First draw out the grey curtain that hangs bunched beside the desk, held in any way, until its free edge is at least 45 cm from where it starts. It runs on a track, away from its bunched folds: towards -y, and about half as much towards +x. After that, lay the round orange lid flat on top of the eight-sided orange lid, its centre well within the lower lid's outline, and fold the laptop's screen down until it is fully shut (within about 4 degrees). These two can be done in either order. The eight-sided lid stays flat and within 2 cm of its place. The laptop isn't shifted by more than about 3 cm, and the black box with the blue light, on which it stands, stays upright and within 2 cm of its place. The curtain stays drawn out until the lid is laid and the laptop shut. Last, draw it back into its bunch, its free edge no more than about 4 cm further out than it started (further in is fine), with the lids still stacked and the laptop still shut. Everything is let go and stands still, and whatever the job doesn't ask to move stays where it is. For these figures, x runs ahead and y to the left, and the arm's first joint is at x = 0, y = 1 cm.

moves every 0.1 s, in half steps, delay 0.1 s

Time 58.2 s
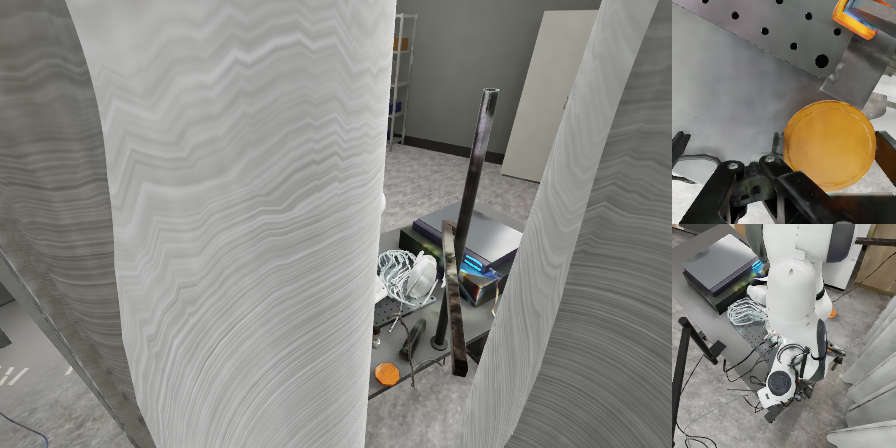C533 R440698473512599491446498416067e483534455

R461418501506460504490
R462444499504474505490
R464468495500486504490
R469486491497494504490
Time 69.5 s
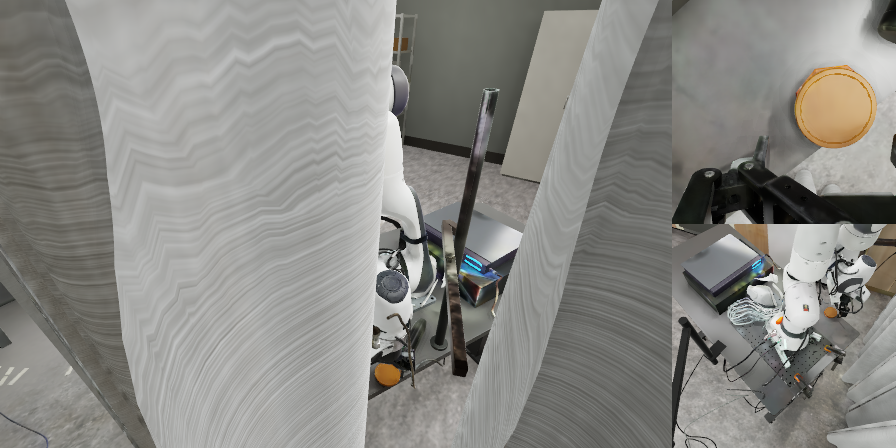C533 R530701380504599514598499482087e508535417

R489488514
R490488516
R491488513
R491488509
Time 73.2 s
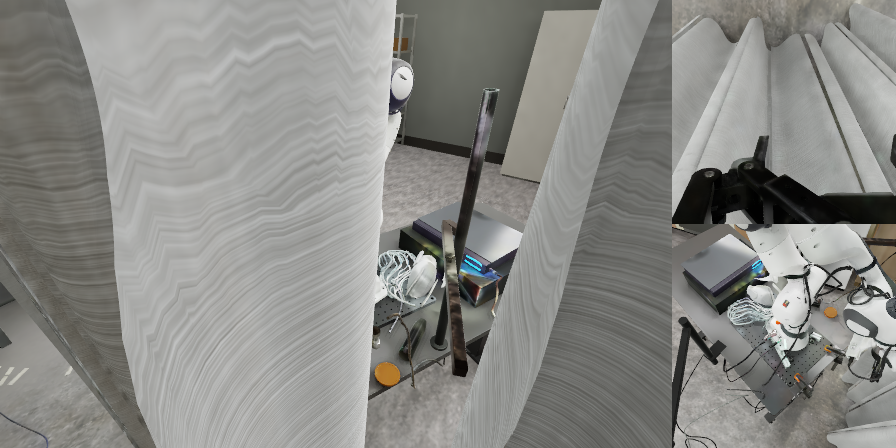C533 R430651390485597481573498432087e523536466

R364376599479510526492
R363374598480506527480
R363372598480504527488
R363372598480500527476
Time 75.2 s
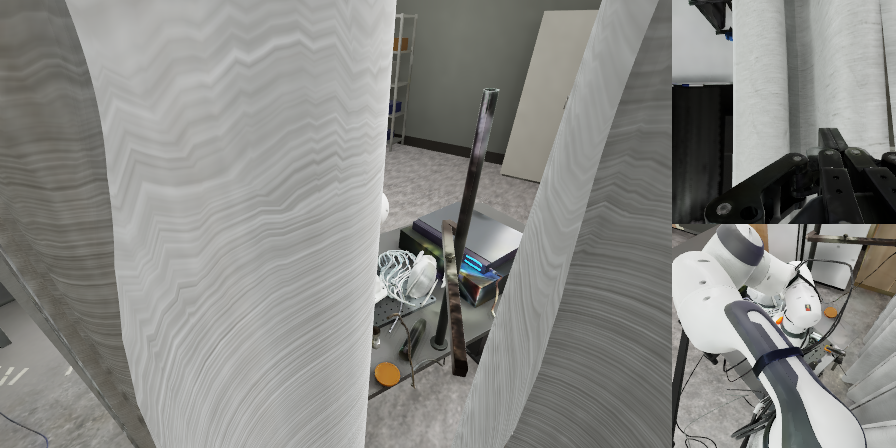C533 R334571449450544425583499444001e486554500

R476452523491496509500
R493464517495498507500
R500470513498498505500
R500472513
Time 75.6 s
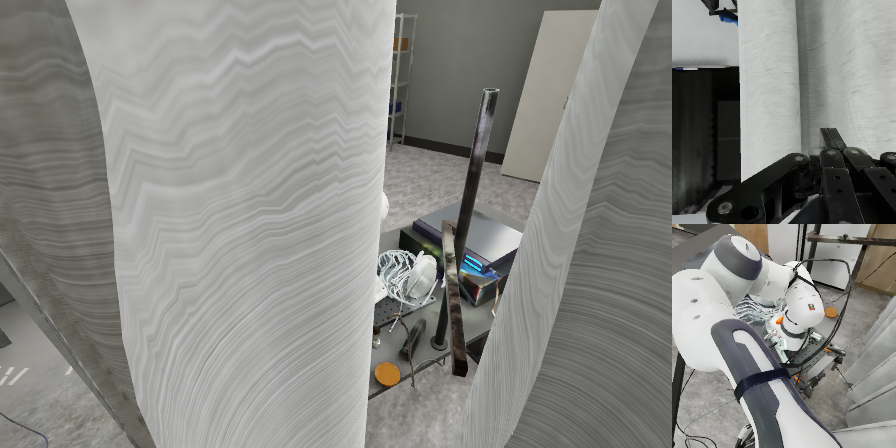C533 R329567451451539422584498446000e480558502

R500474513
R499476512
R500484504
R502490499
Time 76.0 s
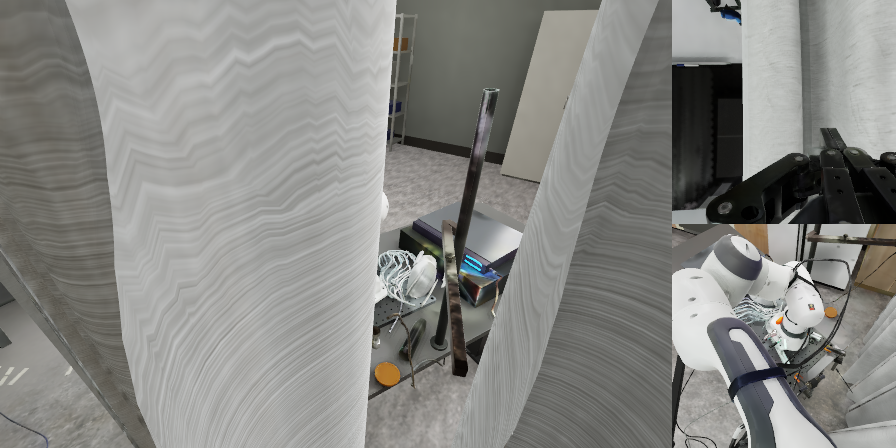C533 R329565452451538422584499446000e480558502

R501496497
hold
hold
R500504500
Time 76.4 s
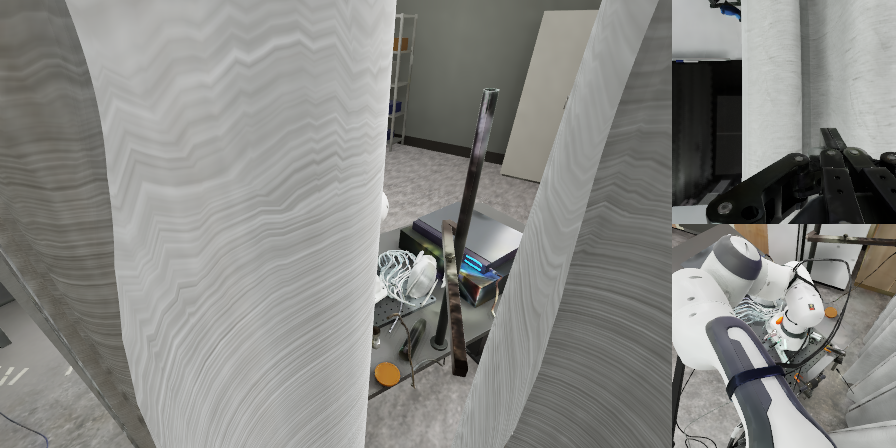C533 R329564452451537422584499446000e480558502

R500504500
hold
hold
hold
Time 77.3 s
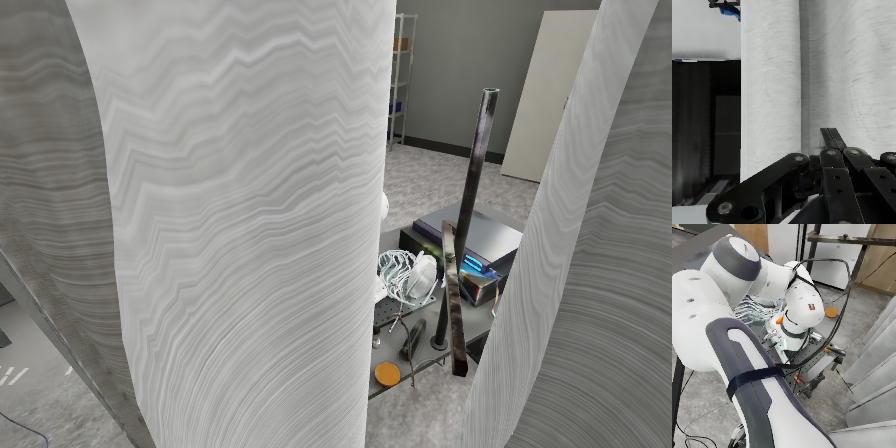C533 R329564451451538421585500447000e479559502

R432500424
R417500416500506500500
R413498416499508498500
R424496430501508497500
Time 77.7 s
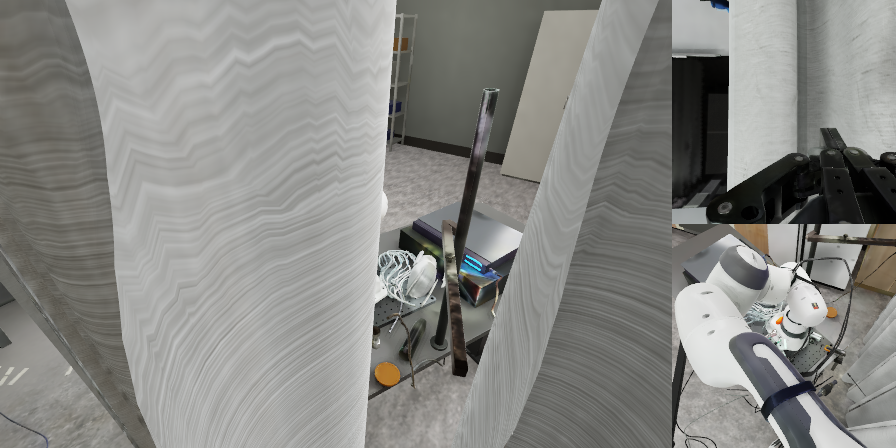C533 R322565439453537420586500449000e471560498

R434494447501508497500
R454492478502510499500
R470490501502510499500
R500488500502510499500
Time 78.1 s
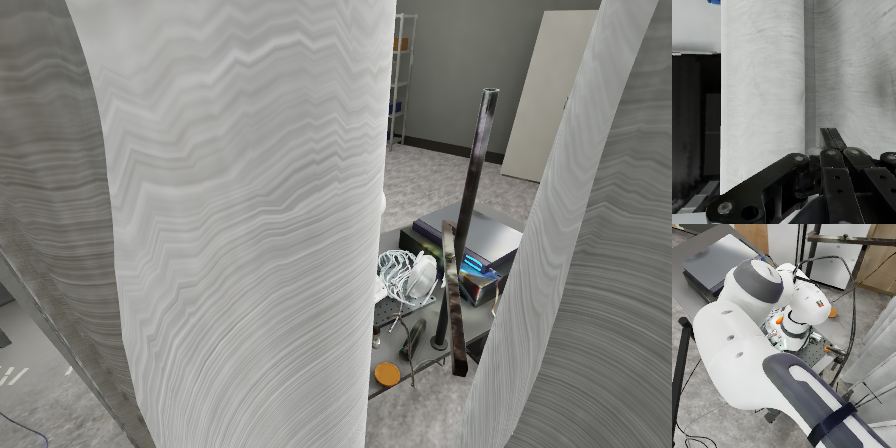C533 R314565428453537420586500450000e462561494

R522490491502510499500
R544490476502508499500
R562496463503508496500
R577504456503510496500
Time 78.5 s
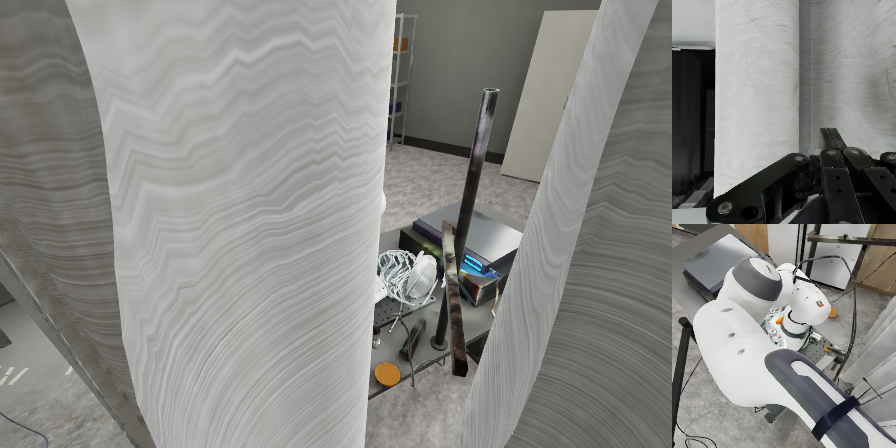C533 R317563425453535419586501450000e464560494

R584510453505510496500
R603518437504510494500
R620522422505510493500
R630528410505510491500
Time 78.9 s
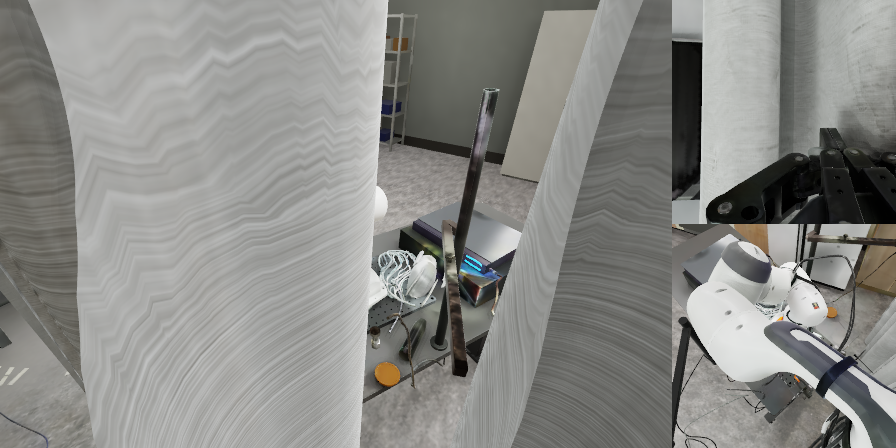C533 R328560418452534419586502449000e474557497

R635538408506510490500
R634546409506510488500
R631550412504512489500
R627552414503512488500
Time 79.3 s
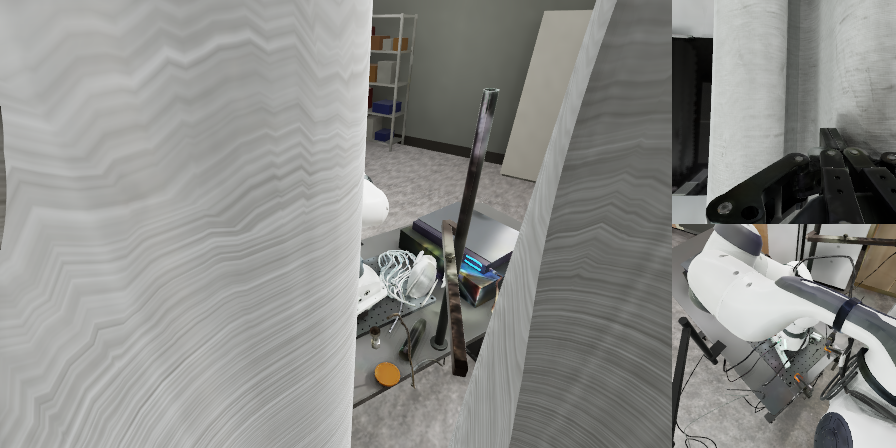C533 R348557404451534420586503449000e487553498

R625552418503512488500
R625552418501510488500
R623552418501510488500
R623552418499510489500
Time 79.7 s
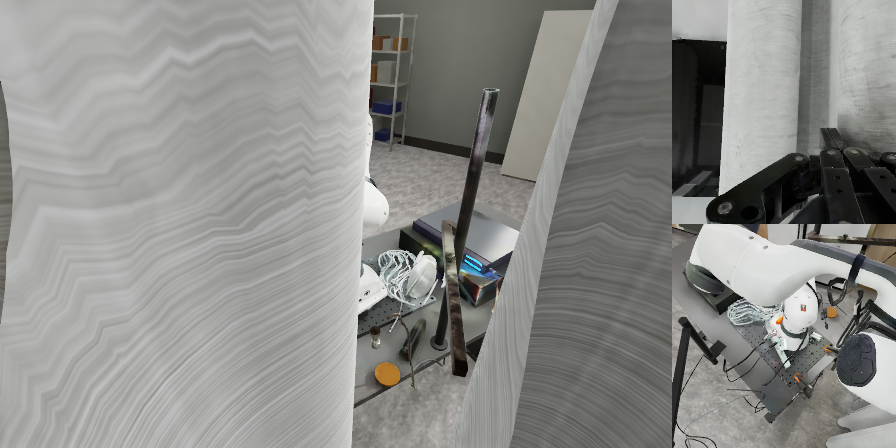C533 R368557390449535421585505447000e500549497

R624552420498508487500
R624552422497508488500
R624552425496508487500
R619552429496508487500
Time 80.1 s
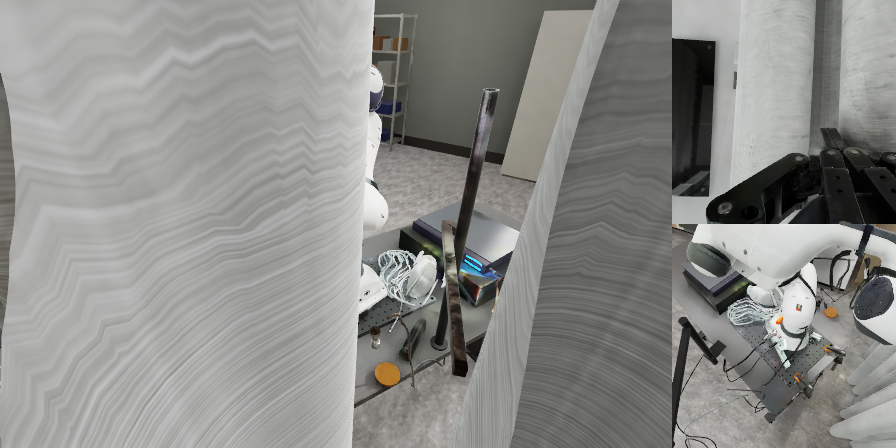C533 R387557376448536422584505447000e510547494

R613552434498508486500
R589552450498508486500
R567552463498510486500
R531552485498510486500
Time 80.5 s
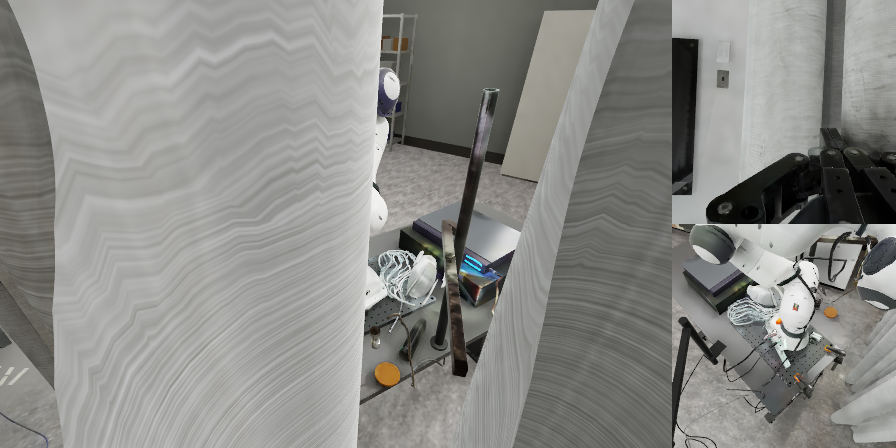C533 R405557364449535422585505447000e519547492

R505550502498510486500
R500548533498508486500
R504546558498508486500
R518544591498508486500
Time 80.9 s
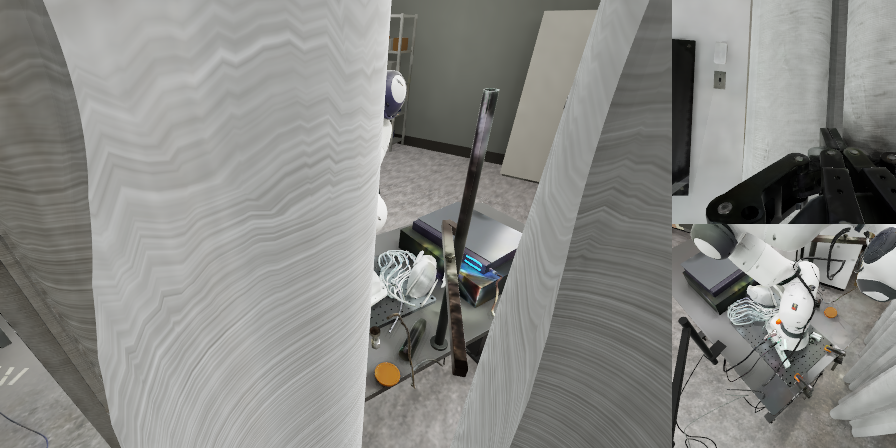C533 R410558362448535422584505446000e523548491

R531544618498508486500
R539542632498506487540
R546542636497504490540
R540542619498504492540
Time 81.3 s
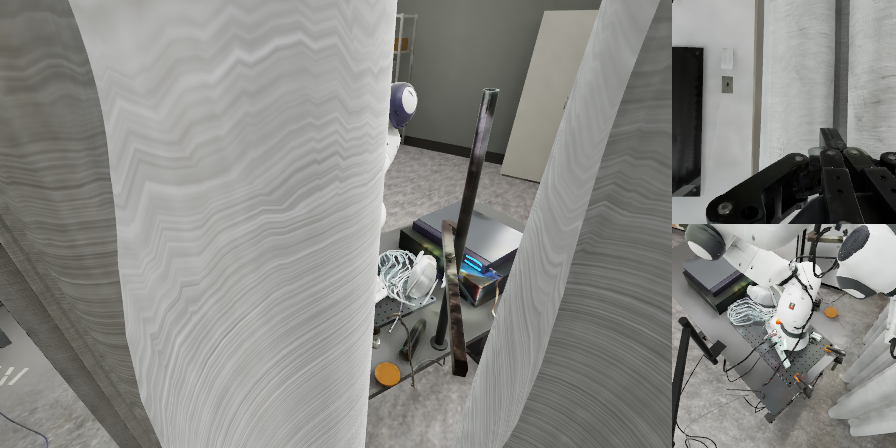C533 R414558375447536423583503445006e534558497

R531544601498502492540
R513544565500502491540
R500544538500502491540
R490544516499502489538
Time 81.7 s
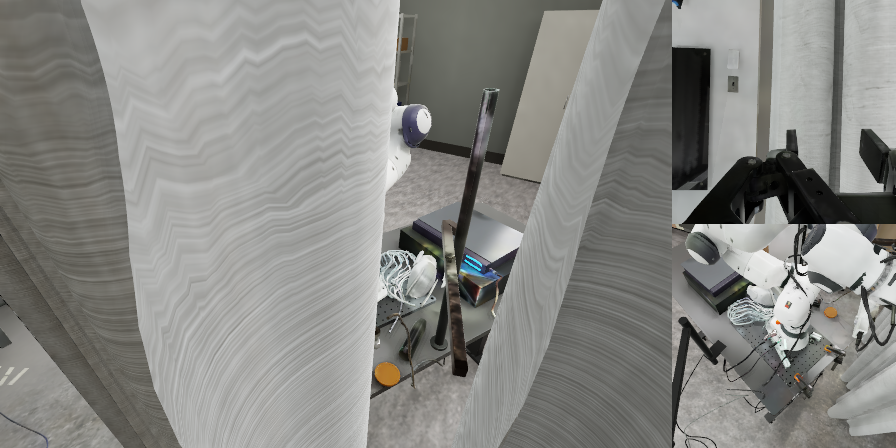C533 R421558389446535423583504444056e546572501

R482544509501502488525
R479544508501502488513
R479540508501502488500
R479536508500502491500
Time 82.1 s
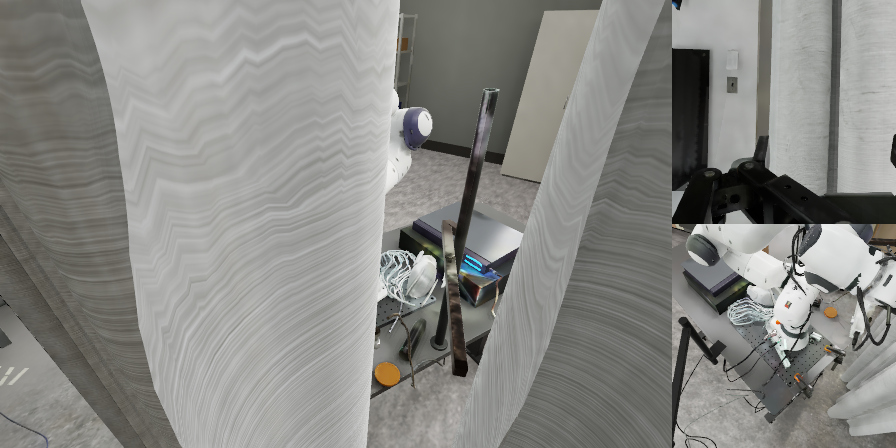C533 R421560390447535423583503444087e547574502

R483524506501502493500
R487512502
R491504500
R495498498
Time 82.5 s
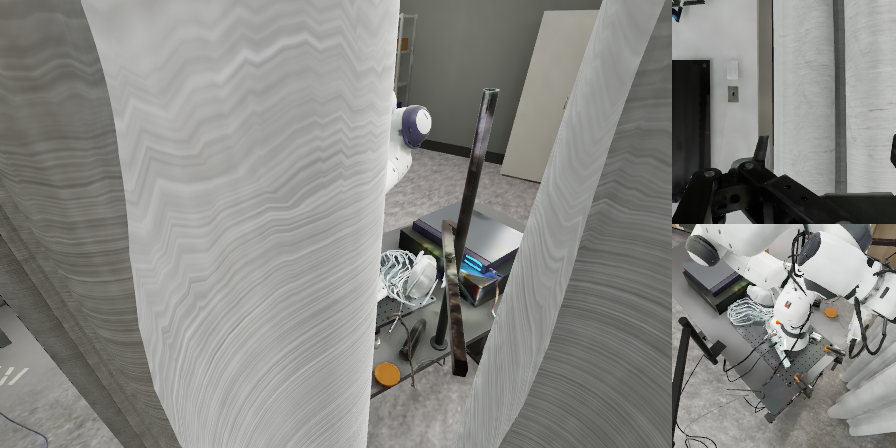C533 R420564391448537423583500444087e546573502

R497494499
R499490498
R501490497
R501492497
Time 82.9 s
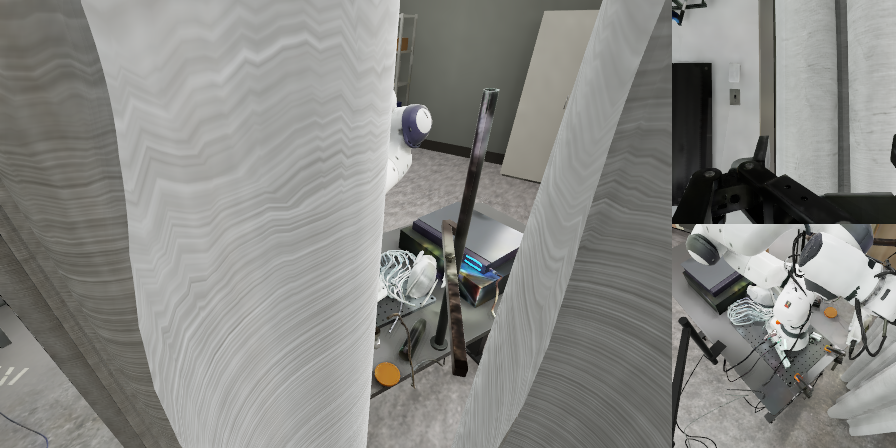C533 R419565391448538424582500443087e546572501

R501494497
R503496496
hold
hold
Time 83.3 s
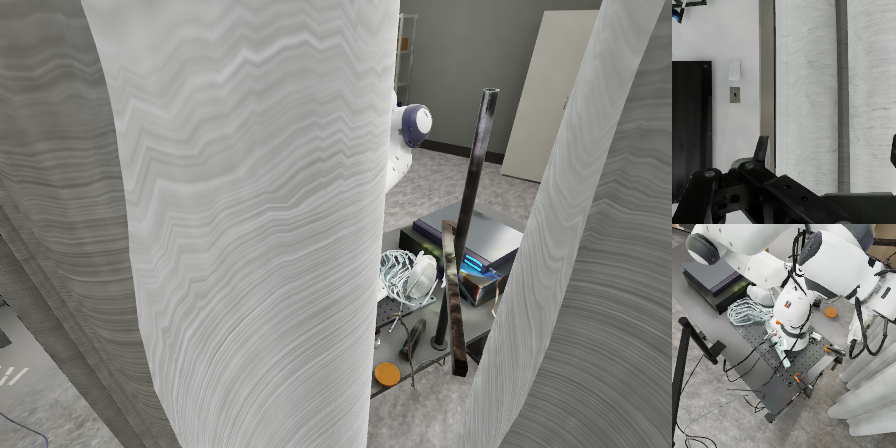C533 R419564391448538424582500443087e546572501

hold
hold
hold
hold
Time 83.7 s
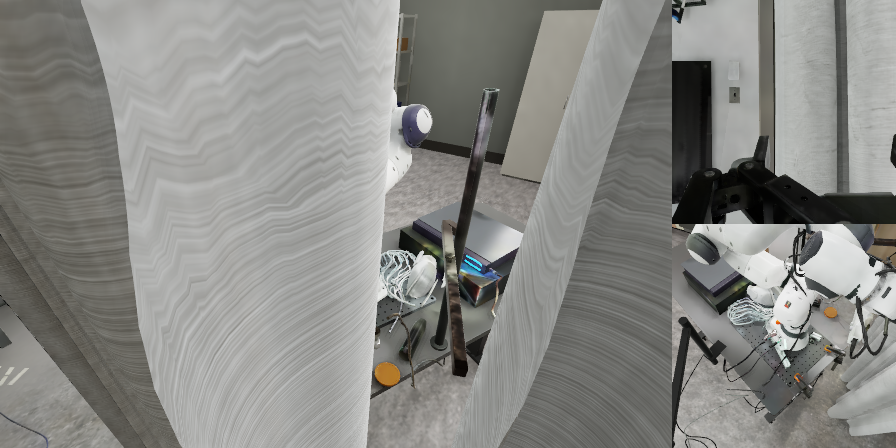C533 R419564390448538423583500443087e546572501

hold
hold
hold
hold
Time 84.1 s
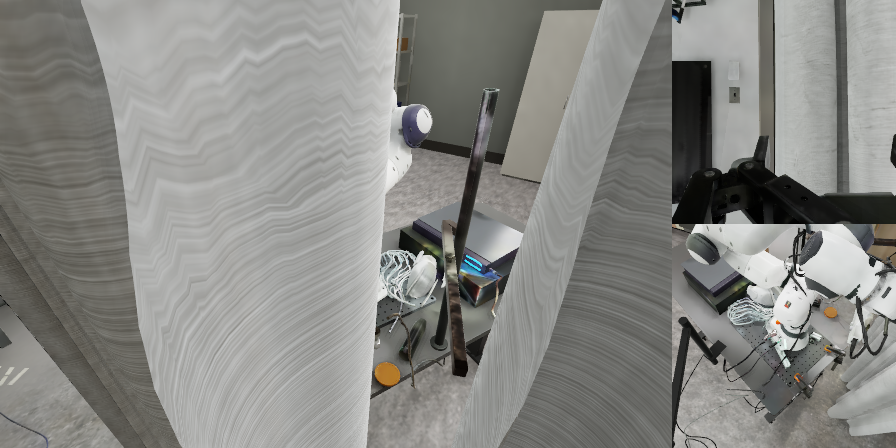C533 R419564390448538423583500443087e546572501

hold
hold
hold
hold
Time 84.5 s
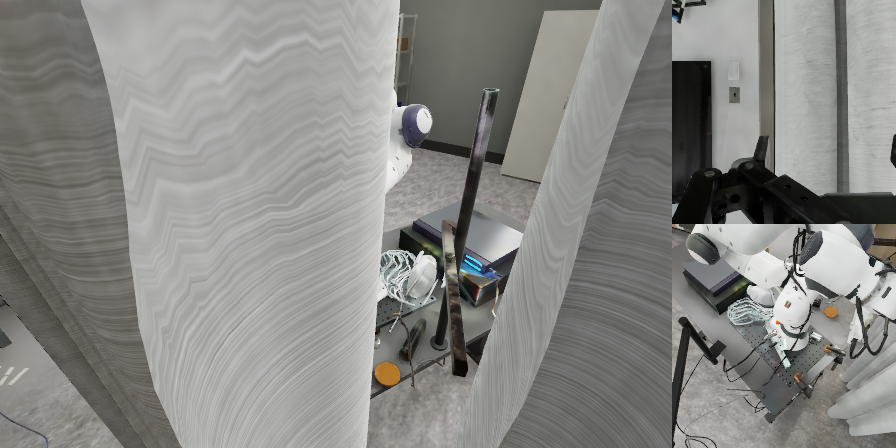C533 R419564390448538423583500443087e546572501

done
